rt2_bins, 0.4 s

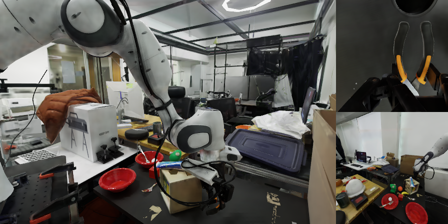R 634 -235 82, 6 -9 -99, 0 100 -9, 47. Camera 205 -571 519, 55 82 -19, 83 -56 -2

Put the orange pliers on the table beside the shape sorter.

0 128 128 108 127 127 129 234
